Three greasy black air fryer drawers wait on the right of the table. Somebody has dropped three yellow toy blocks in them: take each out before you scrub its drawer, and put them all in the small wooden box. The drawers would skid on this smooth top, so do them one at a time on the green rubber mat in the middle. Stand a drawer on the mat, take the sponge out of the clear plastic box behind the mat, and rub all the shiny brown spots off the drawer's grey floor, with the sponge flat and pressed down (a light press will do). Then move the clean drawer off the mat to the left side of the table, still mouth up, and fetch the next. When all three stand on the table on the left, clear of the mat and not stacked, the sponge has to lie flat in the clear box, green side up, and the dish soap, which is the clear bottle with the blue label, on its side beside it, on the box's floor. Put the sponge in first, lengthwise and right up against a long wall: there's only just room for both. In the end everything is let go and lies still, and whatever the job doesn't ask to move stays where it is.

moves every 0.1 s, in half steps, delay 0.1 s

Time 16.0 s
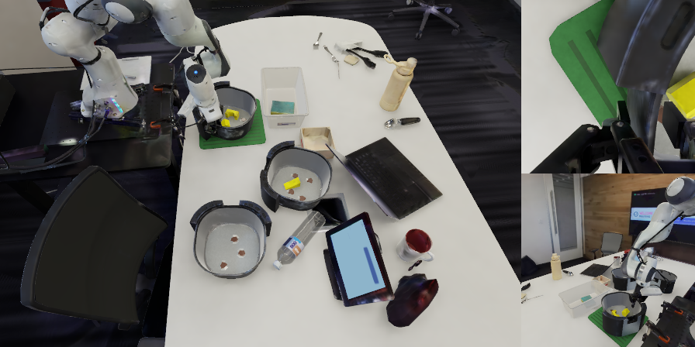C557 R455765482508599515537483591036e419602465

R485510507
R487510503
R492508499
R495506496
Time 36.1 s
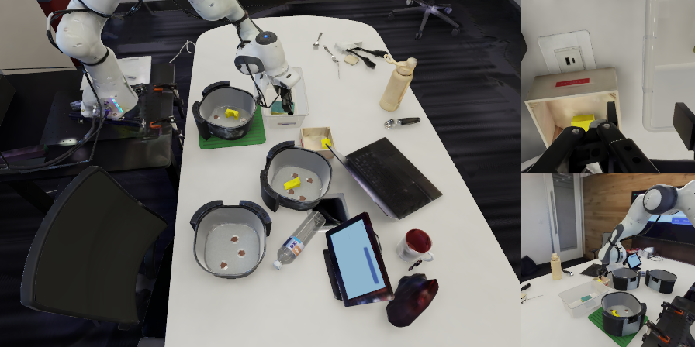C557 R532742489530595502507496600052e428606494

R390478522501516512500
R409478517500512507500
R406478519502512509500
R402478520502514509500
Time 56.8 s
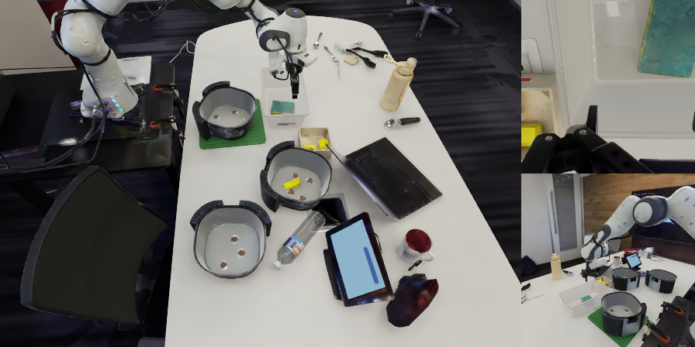C557 R537742514506600496501504600080e432616507

R434534566509510511506
R445528550507508510500
R457544536506508508500
R467556523504508505500
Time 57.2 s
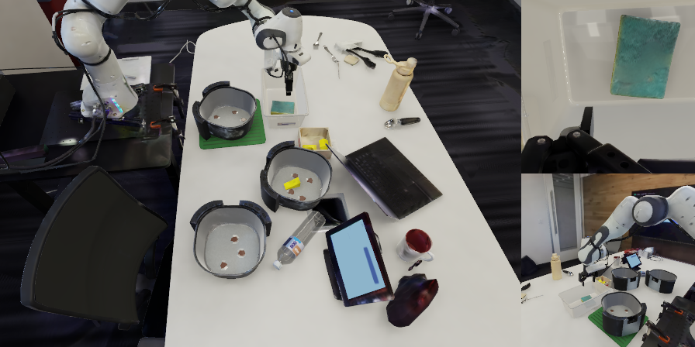C557 R531746523502600498502502600086e431616509

R474562515504506505500
R481562512504506502500
R490552513504506499500
R497542512504506499500
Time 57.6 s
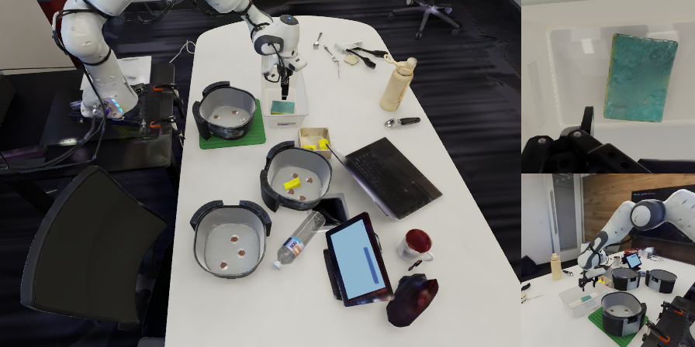C557 R527755525499600498503502600086e433620510

R500532510503506498500
R502526509503506498500
R502522506503506498500
R502522506503504498500
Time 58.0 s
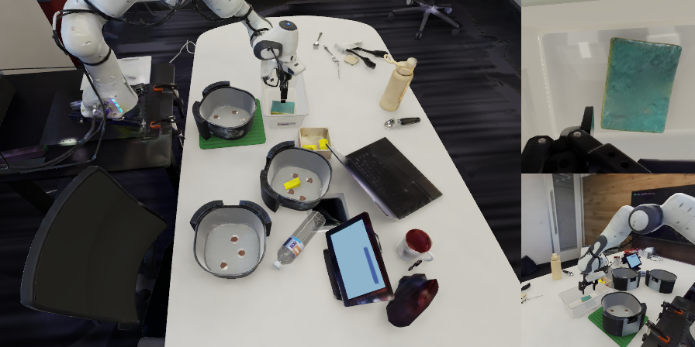C557 R527759525499600498504502600086e434623511

R502520506
R502520506
R499516506504504499500
R499510506504504499500
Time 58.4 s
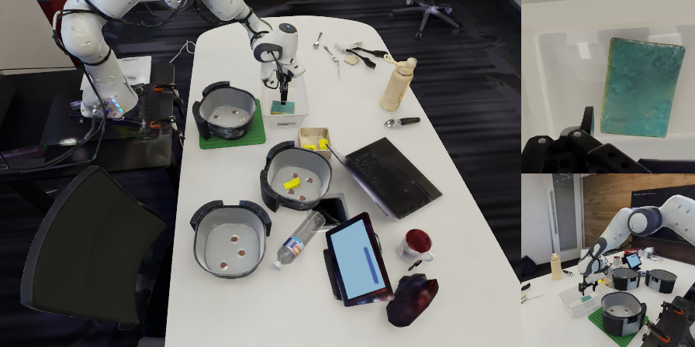C557 R527762525500600498504502600086e434625511

R501506504504504499500
R501502504504504499500
R501500504504504499500
hold
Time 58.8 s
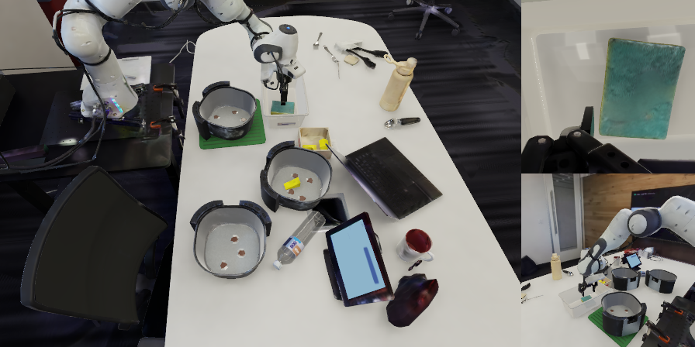C557 R527763526500600499505501600086e434626511

hold
hold
hold
hold
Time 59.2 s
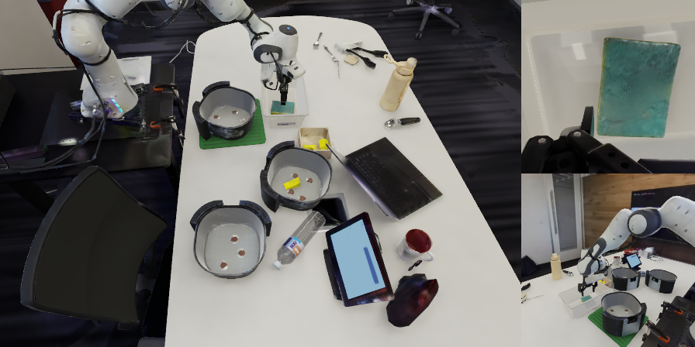C557 R527763526500600501506499600086e434626511

hold
hold
hold
R498522497497506500500
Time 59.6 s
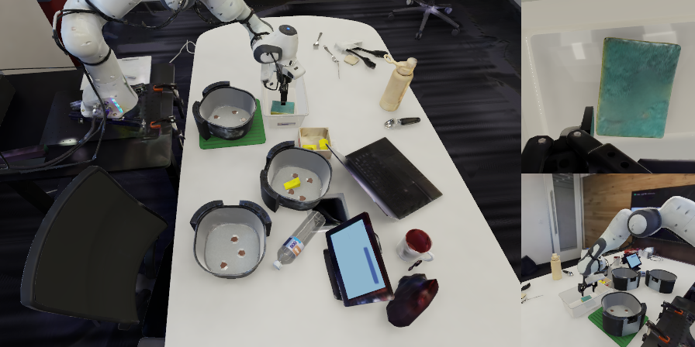C557 R527763526500600501505499600086e435627511

R499544496497514500500
R500560497497516500500
R504566499497518500500
R508552504499514498500
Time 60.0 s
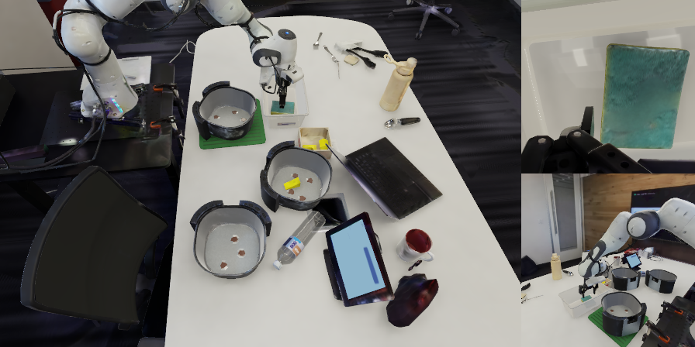C557 R526770525499600501509499600086e435630511

R512544506499510498500
R514534505499508498500
R514530505499508498500
R512522506499508498500
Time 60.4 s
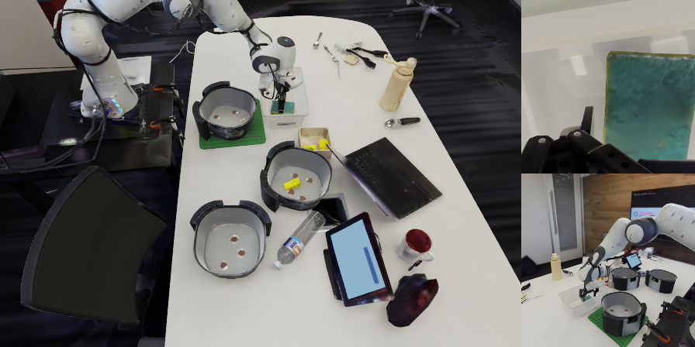C557 R526775525500600501511499599086e436635512

R511520504499506498500
R511520504499506498500
R511520504499506498500
R511522504499506498500
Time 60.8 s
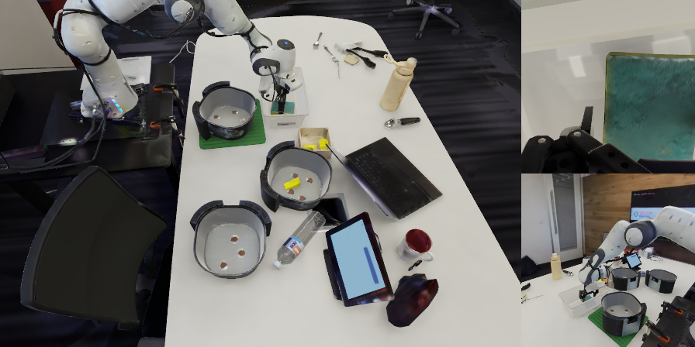C557 R526778525500600501511499599086e437638512

R508524504499506498500
R508522504499506498500
R507516502500506500500
R508508504500506500500
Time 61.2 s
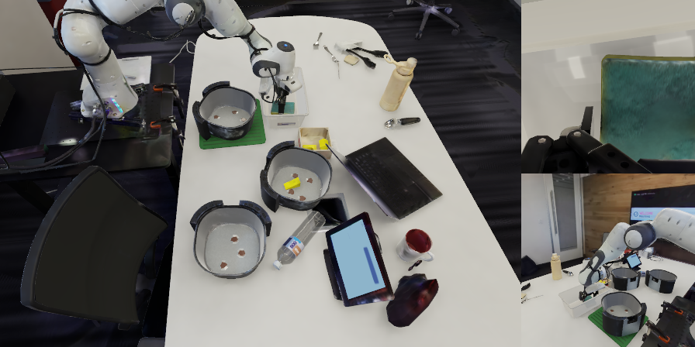C557 R526780525500600500511500599086e437640512

R510502503500508500500
R508500504500508500500
R507500502498508501500
R504502502498506501460
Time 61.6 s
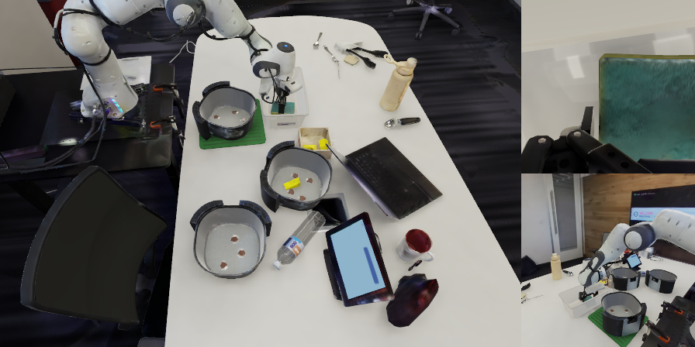C557 R527781525501600501512499599086e437640512

R501502502498502501460
R497502500498500501460
R497502500498500501460
R496504498498500501460
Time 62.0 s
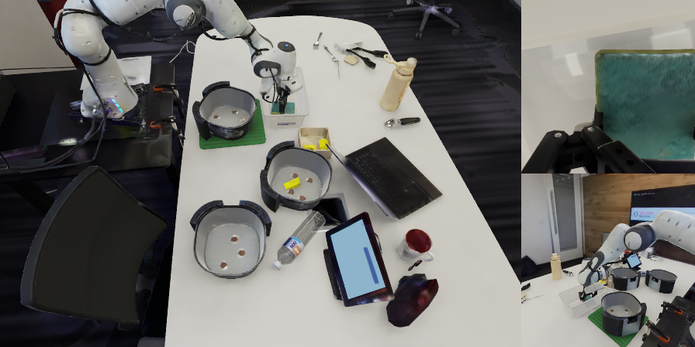C557 R528781526501600501514499599071e437641512

R496504498498500501460
R496504498498498501460
R496504498
R496504498
R496504498
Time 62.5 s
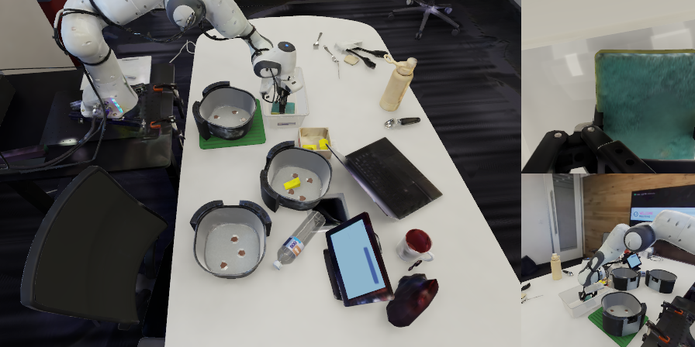C557 R528781526501600500514499599071e437641512

R496504498
R496504498
R496504498
R496502498
R496502498
R496502498
R497502500
R497502500
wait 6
R497480500
R497460500
R497422500
R497384500
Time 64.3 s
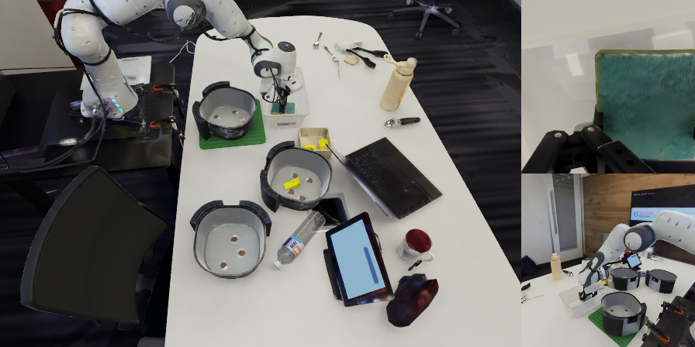C557 R527780526500600500514500599071e437639512

R498340501
R498356501
R496340501
R479336496
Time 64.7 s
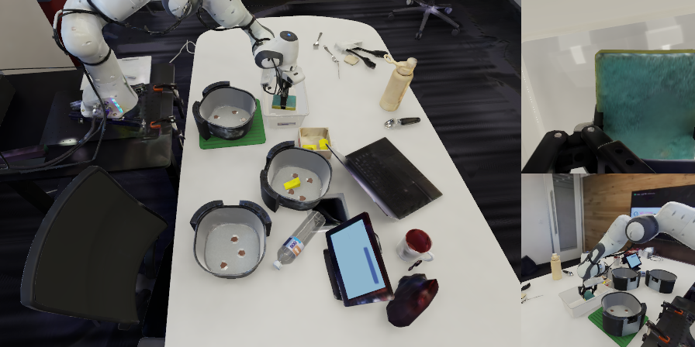C557 R529765526500600500513500599071e435629511

R465324491
R465358491
R443384486500498500490
R424412480500496500490
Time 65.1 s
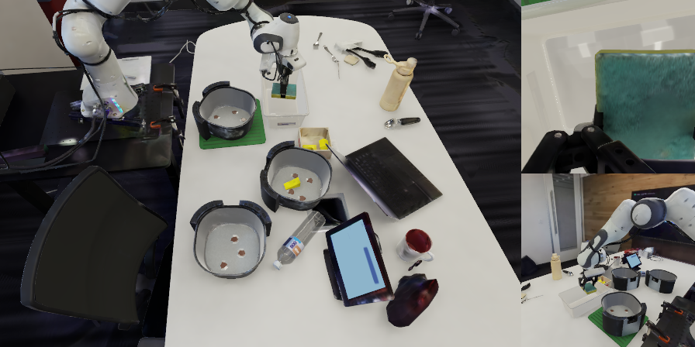C557 R527750525499600500513500599071e431617511

R408426475500494497490
R430438481501494494490
R427444481502492493490
R423450479502490493490
